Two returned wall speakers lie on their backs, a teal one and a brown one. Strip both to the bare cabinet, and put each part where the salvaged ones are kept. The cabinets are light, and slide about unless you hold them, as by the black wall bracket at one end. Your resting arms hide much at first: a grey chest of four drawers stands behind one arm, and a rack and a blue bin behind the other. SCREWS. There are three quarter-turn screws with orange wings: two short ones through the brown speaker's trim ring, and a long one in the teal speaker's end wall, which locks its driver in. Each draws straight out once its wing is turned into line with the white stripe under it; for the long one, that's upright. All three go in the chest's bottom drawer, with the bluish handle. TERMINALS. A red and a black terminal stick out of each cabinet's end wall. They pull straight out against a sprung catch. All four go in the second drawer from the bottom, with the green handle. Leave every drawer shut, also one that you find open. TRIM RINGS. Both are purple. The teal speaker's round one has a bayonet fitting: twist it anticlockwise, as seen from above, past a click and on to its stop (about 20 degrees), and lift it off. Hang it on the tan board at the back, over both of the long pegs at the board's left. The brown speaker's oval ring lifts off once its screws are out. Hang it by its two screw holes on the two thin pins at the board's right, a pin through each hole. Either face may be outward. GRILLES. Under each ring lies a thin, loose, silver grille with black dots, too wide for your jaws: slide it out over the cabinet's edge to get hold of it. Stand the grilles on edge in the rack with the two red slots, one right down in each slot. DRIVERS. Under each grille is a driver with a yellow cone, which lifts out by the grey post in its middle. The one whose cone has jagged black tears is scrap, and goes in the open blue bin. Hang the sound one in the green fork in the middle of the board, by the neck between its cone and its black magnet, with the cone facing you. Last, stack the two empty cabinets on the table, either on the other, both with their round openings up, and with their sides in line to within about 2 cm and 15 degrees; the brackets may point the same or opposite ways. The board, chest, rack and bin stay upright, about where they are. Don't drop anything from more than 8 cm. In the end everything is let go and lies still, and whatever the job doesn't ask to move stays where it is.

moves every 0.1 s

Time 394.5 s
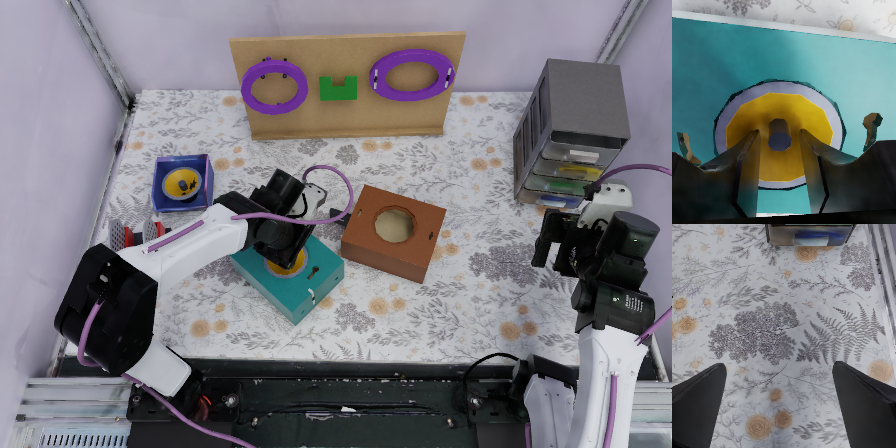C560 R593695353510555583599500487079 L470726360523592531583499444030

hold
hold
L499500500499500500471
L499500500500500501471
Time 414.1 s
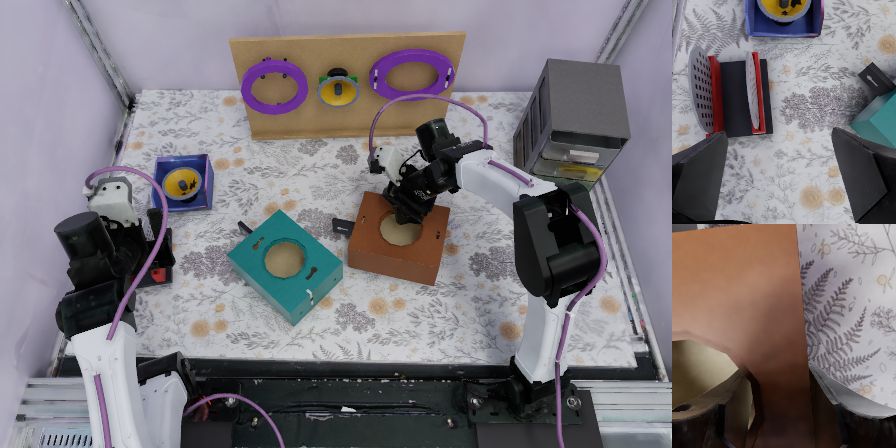C560 R527728388446583516534505594038 L411694353489554583599500514080

R496457509506500503490
R496467507506500503490
R497476505505500502490
R497479506504500502490
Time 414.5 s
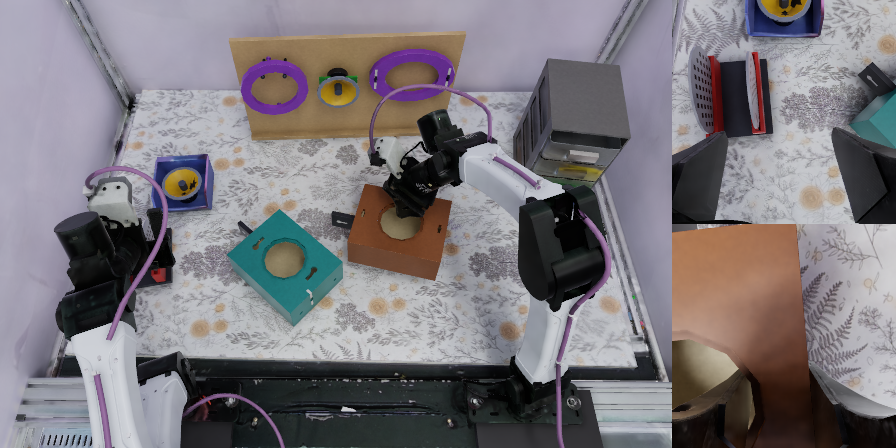C560 R527724389446582517534504594038 L411694353489554583599500514080

R497479507505501503490
R496479508505501503490
R495480508505501503490
R496483508505500503490
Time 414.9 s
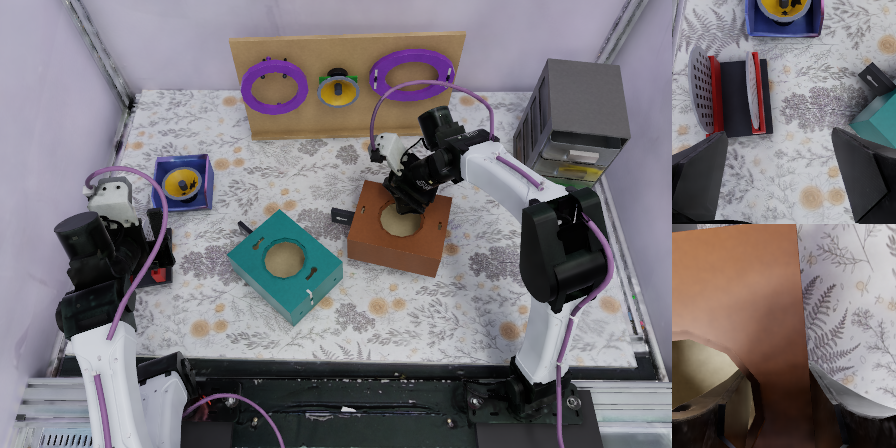C560 R527721390445581519534501594038 L411694353489554583599500514080

R497489505503501502490
R499497501
R499502500
R499503500
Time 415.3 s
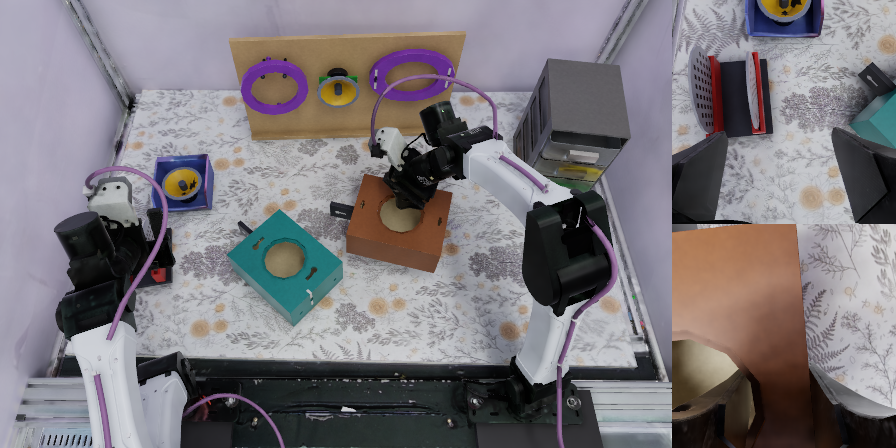C560 R526718390444580521534499594038 L411694353489554583599500514080

R499503500
R499503500
R499503500
R499503500
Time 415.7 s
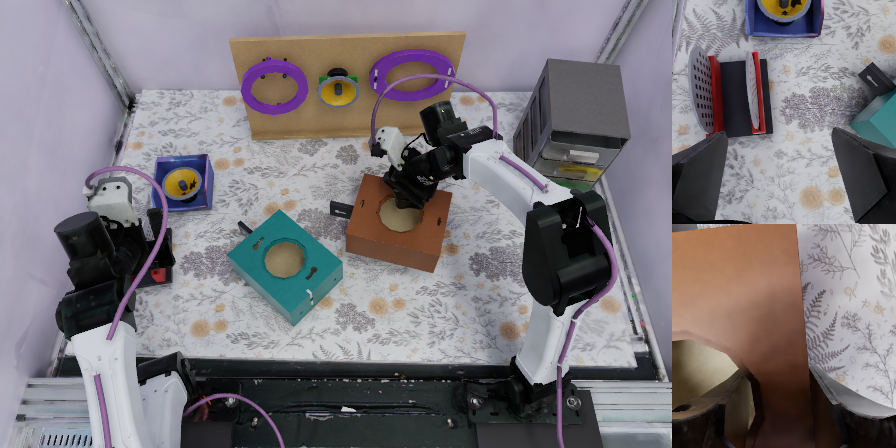C560 R526718391444580521535499594038 L411694353489554583599500514080

R500503500
R500504499
R500504499
R500504498
R500504498
R501504498
R501496496497500499490
R502487494496501499490
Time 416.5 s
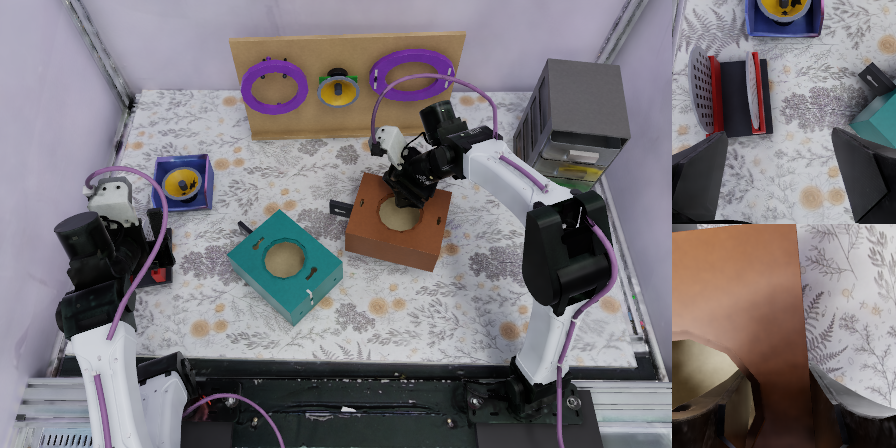C560 R526718391444580521535500594038 L411694353489554583599500514080

R495474492496503498490
R488461493497506497490
R474457491499512497490
R461461486499515495490
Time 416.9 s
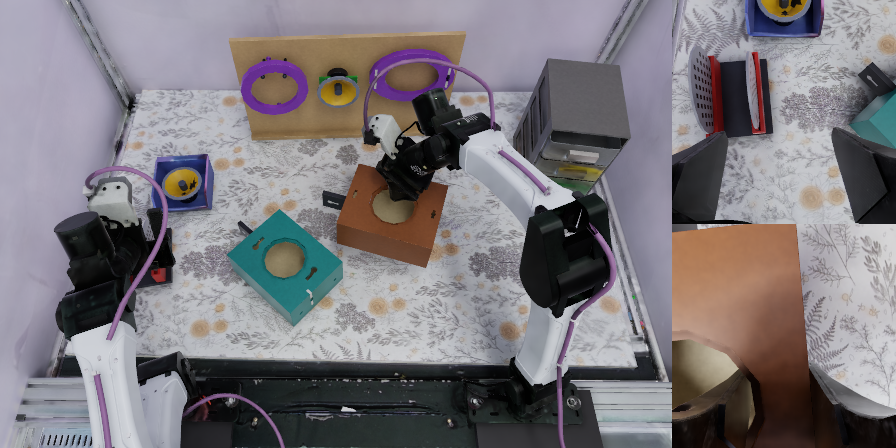C560 R521710390446581522539501592038 L411694353489554583599500514080

R452470479498519495490
R449472478499522495490
R448479482500524497490
R449486485502526499490
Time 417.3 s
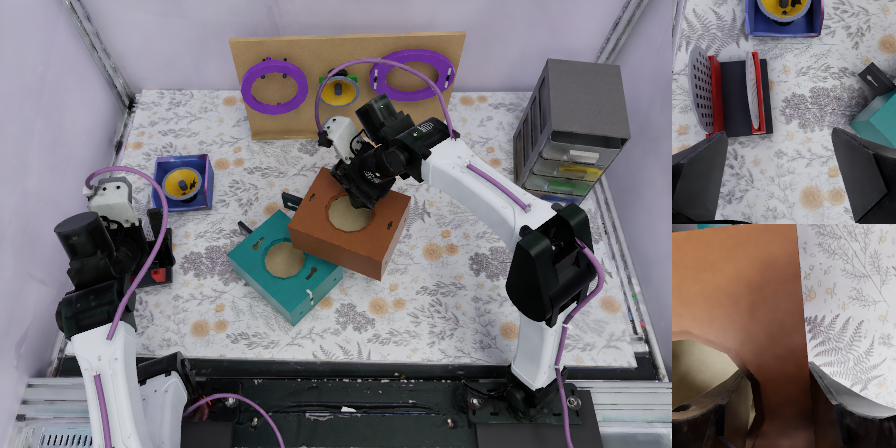C560 R502702380450582528550501586038 L411694353489554583599499514080

R449498486502526500490
R449508487503527501490
R451511490504524502490
R454508494506522503490
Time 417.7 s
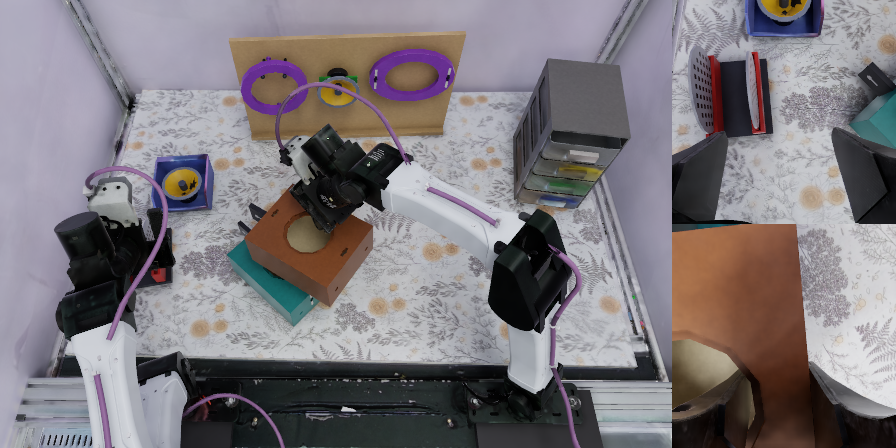C560 R487705369457584533564502577038 L411694353489554583599499514080

R464501501507518504490
R471496507507515504490
R482492513507511504490
R488491516507508503490
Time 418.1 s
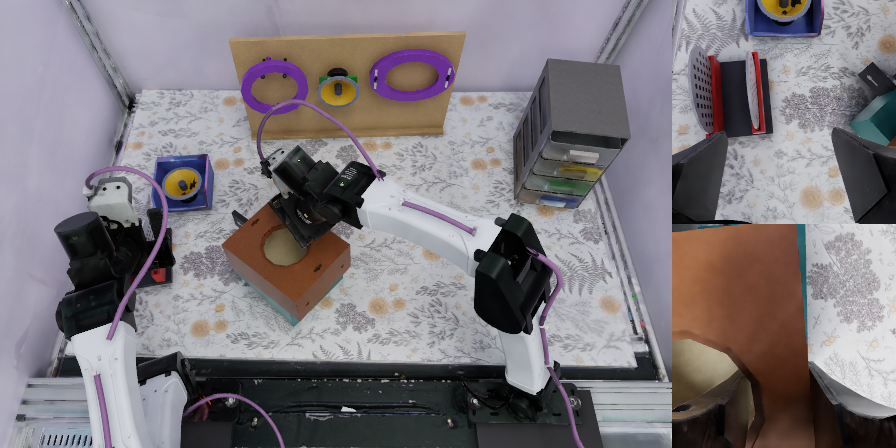C560 R479708365459584536570504571038 L411694353489554583599499514080

R494491517507506502490
R494491516507505502490
R494492515507504502490
R494492515507504502490
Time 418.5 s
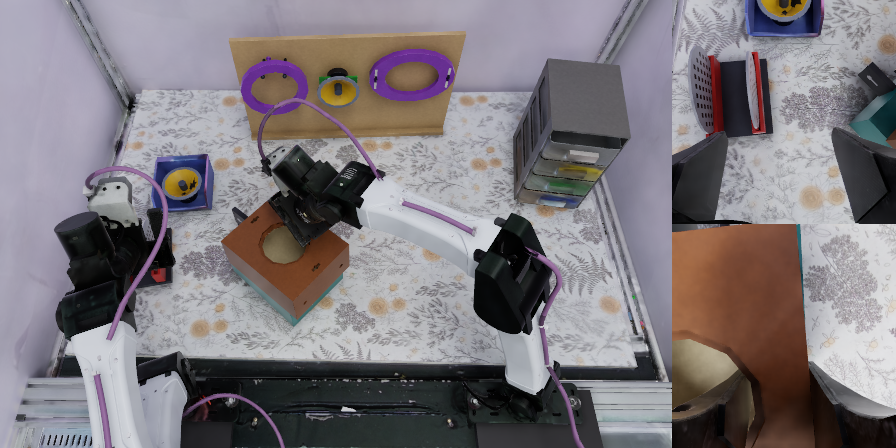C560 R479707366459583539572503569038 L411694353489554583599499514080

R495492514506504502490
R496494511505503501490
R498497506503501500490
hold
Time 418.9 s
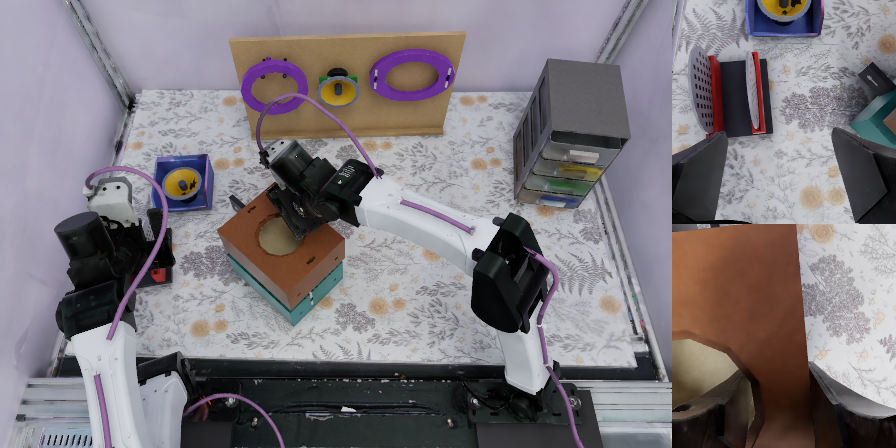C560 R477705369459580544574501567038 L411694353489554583599499514080

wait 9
R501504499
R500508499
R500511499
R500515499
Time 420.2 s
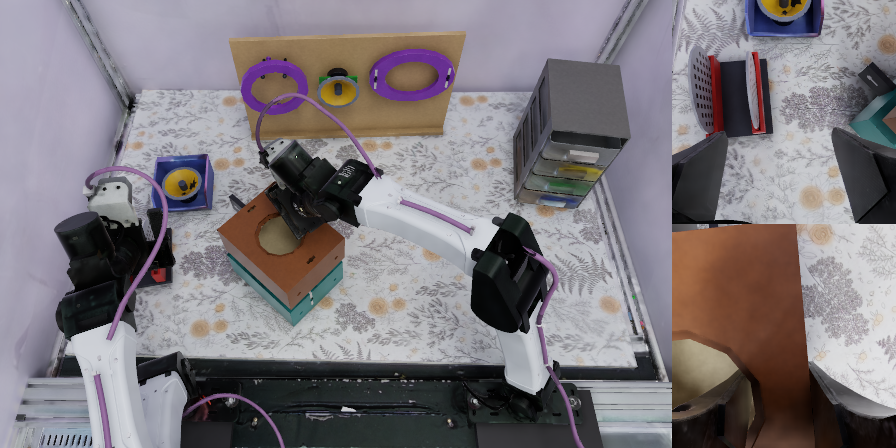C560 R477705370459580545574500567038 L411694353489554583599499514080

R501519499
R502521498
R502517498
R501513498
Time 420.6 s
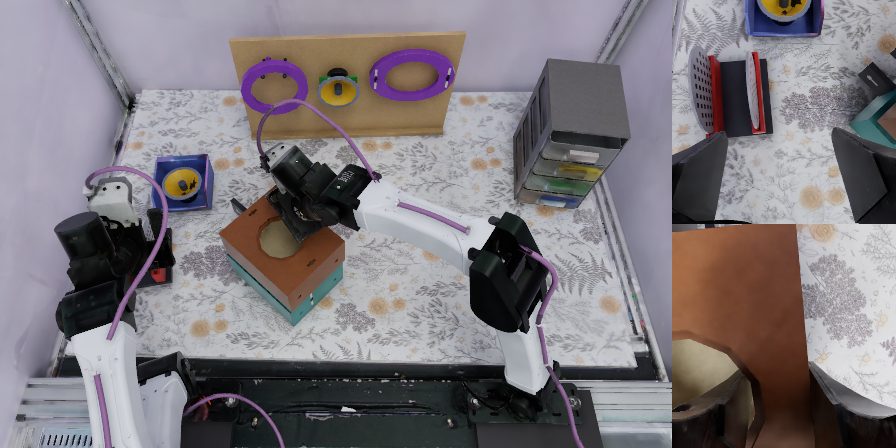C560 R477709370459580544574500567038 L411694353489554583599499514080

R501509499499500500521
R501509498499500500521
R502509498499500500520
R505511495498500498500
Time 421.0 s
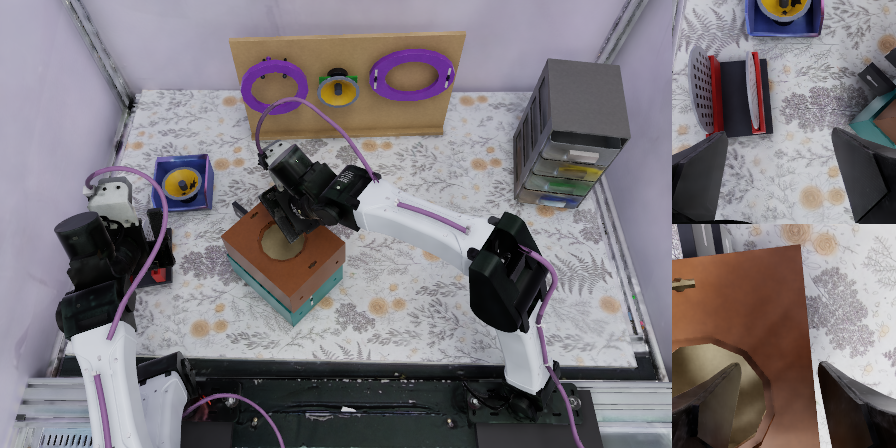C560 R475708371457578546574501568058 L411694353489554583599499514080

R508513494497500496500
R508511494497500496500
R507506496498500497500
R506505496498500497500
